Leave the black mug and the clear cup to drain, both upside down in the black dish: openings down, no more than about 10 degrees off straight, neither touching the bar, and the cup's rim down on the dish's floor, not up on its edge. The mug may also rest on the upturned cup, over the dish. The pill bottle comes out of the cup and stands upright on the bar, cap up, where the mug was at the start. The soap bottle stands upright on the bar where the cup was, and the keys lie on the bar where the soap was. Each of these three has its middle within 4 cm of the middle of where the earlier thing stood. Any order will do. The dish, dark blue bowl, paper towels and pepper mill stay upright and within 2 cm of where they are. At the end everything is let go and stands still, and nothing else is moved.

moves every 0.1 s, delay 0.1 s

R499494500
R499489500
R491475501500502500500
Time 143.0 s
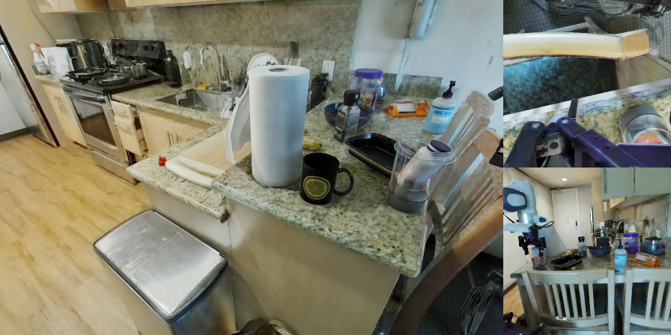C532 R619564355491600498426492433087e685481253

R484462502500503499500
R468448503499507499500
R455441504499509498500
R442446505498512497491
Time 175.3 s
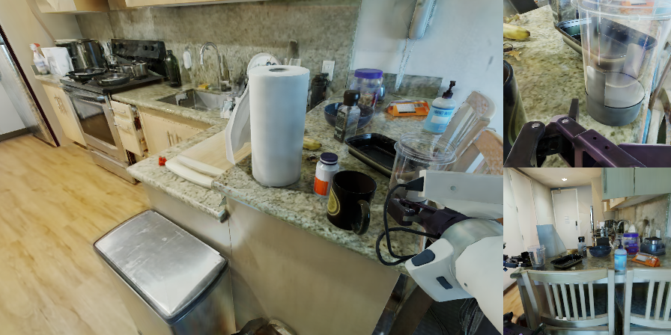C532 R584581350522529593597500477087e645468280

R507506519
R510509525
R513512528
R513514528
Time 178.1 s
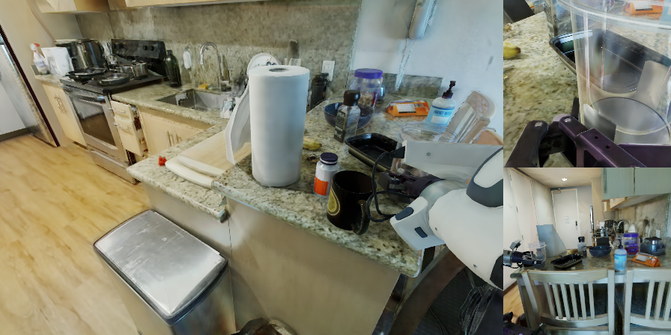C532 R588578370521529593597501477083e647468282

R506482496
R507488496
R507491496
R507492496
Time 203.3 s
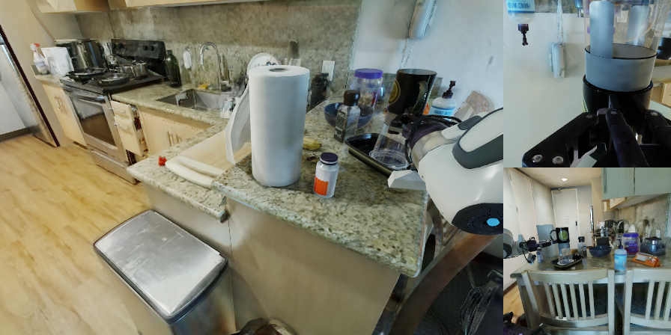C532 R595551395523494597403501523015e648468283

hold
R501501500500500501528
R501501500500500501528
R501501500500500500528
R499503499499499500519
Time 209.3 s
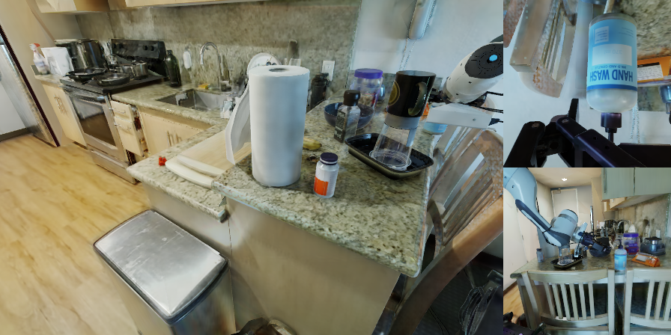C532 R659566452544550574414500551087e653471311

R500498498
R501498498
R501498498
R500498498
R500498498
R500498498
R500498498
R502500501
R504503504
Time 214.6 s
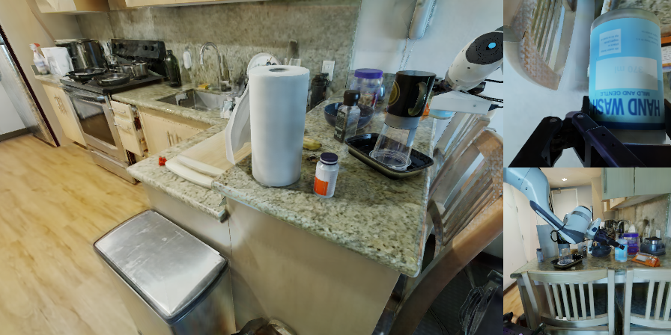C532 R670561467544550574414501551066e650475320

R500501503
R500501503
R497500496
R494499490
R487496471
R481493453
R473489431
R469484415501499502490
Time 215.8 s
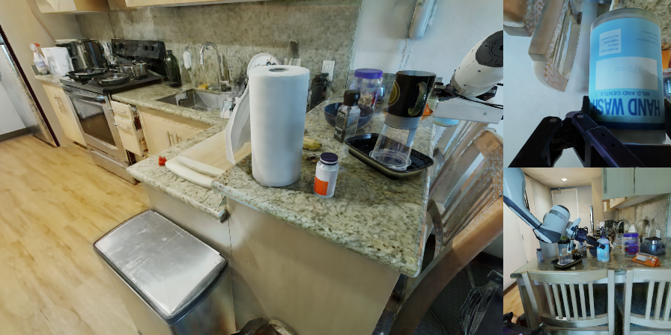C532 R655558437545550574414501551066e661469295

R466484401
R465485404
R461487409
R458489413501500499490
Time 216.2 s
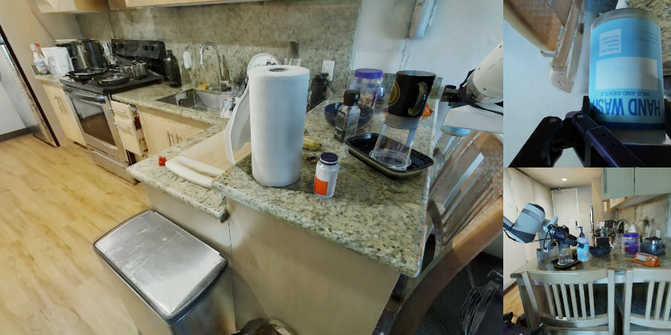C532 R643554412544551574414499552066e671470275

R456490417
R455491421501501499490
R452494429
R450497437
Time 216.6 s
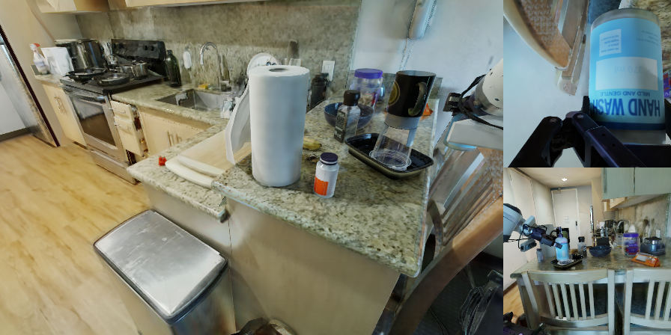C532 R628553387545552573415500553066e678474264

R443505450
R437512460
R429519472503501500490
R421525480502501500490
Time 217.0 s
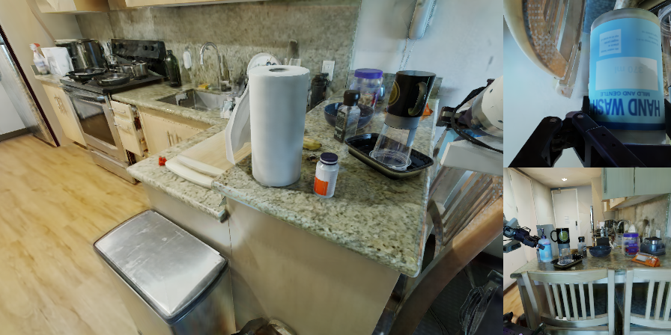C532 R611555371543551575414500550066e675473266

R425533487
R431539491501502500490
R450541497
R465541500
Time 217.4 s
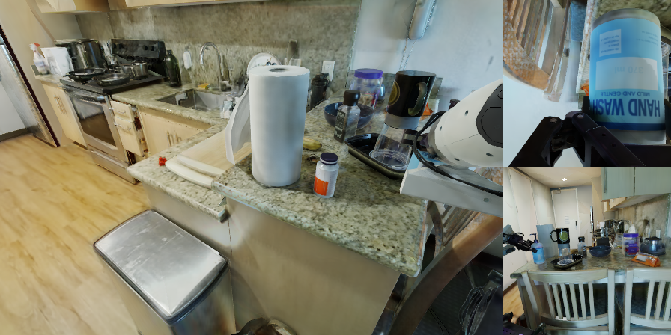C532 R592565366542551575413500549066e660469275

R480532503502502500490
R489523506503502500490
R493511508504501500490
R495504508505500501490
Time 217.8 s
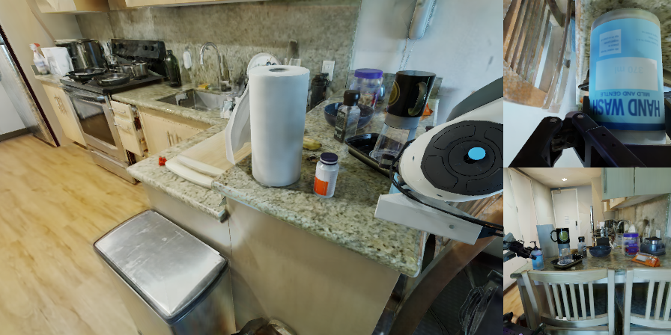C532 R588575364544553573414502551066e649468283

R495498508505500501490
R496497507504500501490
R496497507504500501490
R496497507504500501490
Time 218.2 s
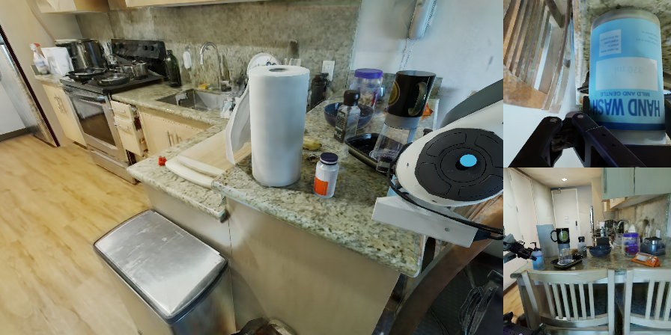C532 R587576365544552573414501551066e648468284

R497497507504500501490
R497498506504500500490
R499498504503500500521
R499499503501500500521
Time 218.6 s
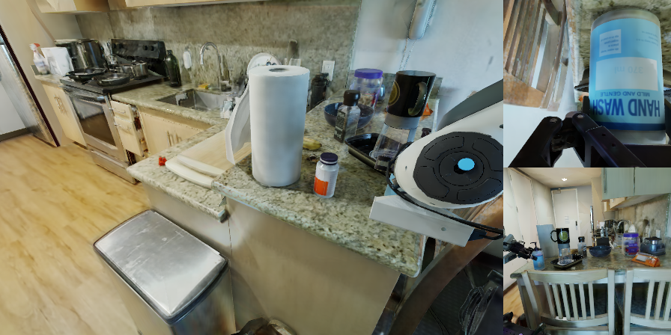C532 R587575366543550575414499550066e647468285

R500499501500500500521
R500500500500500500515
R502503498499500500506
R502504498
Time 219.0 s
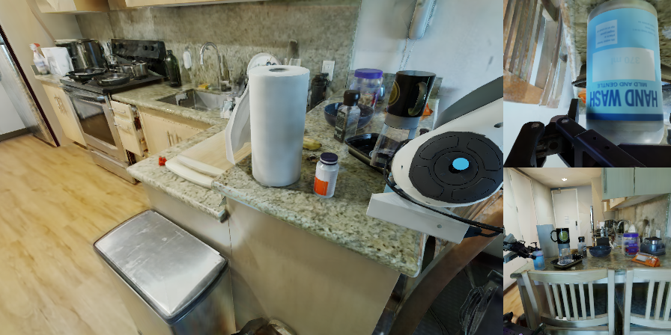C532 R586574367543549576414498551087e647468285

R503505498
R503505498
R503505498
R502504498
R501503498
R500502499
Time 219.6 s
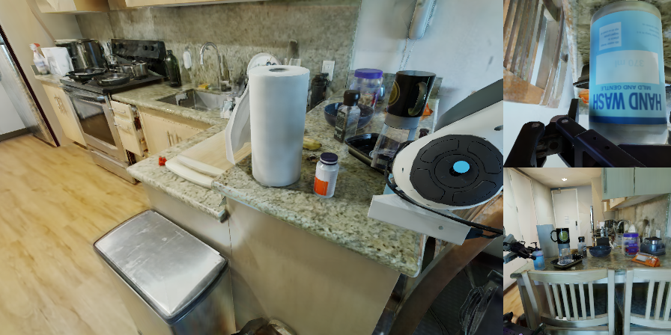C532 R587575367544549575414499551087e647468285

R499502499
R499501499
R499501499
hold
R497496494
R494491489
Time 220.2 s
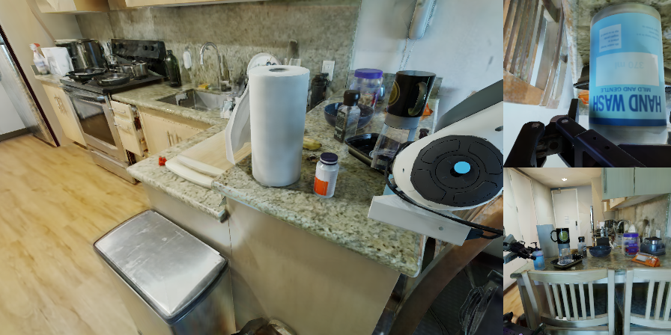C532 R587575367543550575414499551087e647468284

R488477479497498499500
R482462470495496497500
R482445469487490491500
R485433471480486486500
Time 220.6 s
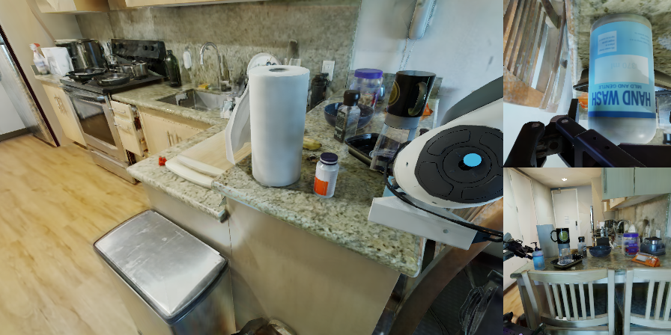C532 R582571360542554573412503547087e650468282

R490429482471480482500
R494430492465476480500
R488442508461473481495
R481454520459470483495
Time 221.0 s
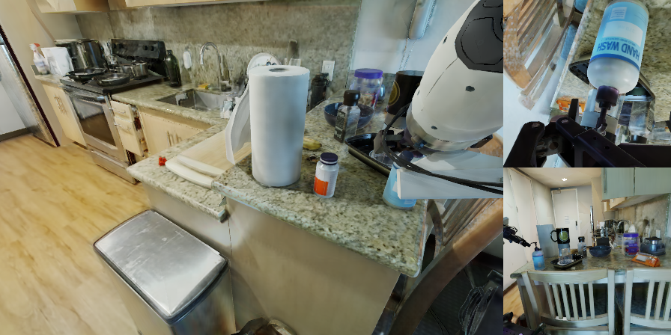C532 R577552356536568563407529522085e659468277

R468471533457469486491
R457485542456468488494
R449500552459465491490
R445512559462462493500
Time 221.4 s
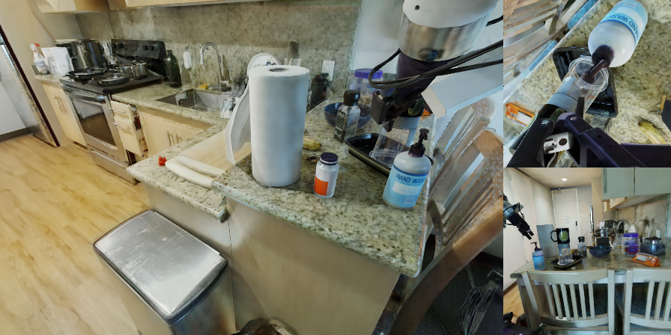C532 R572544364529585544410539483076e659468282

R448525566470457497500
R454534571475454501500
R461539573480451505500
R466541573483450507500
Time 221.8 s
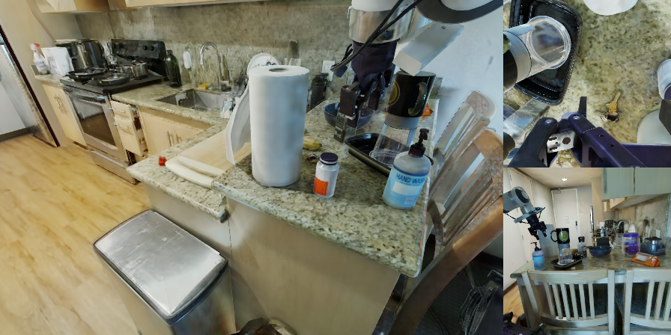C532 R559551383515596525428527437072e645469296

R470543570485451509500
R470546567487453509500
R472550555490462507500
R473554544493470505500
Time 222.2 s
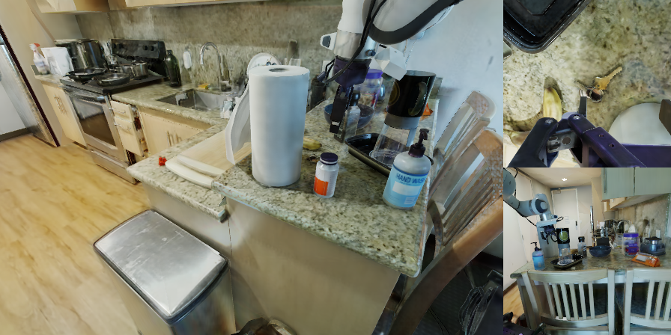C532 R552566404495599510467507406072e634474309

R477547527496481503500
R480537515498488501500
R484520506499493501500
R487506502500495501500
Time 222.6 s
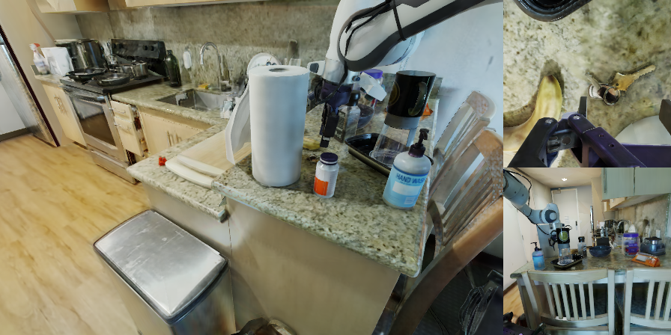C532 R548580411492600505481504402072e628479318

R490497500500497501500
R492495500
R493496500
R494497499
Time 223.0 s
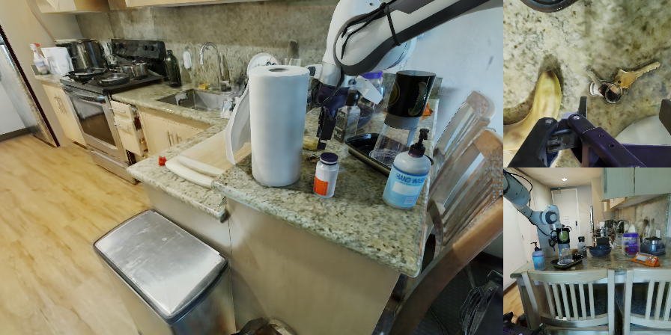C532 R547580412491599506481504402072e627480319

R495499499
R497500499
R499501499
hold
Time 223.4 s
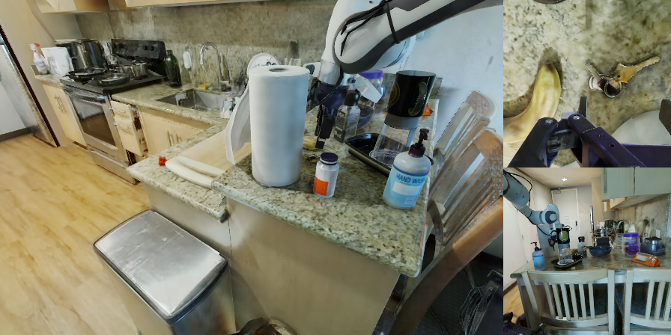C532 R546579411490599506483504402072e626480319

hold
hold
hold
hold
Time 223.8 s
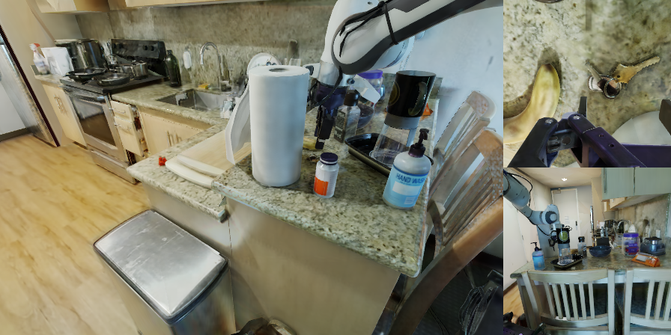C532 R546580411491599505483504401072e626480319

hold
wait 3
R500503500
R500506501
R499515503500502500500
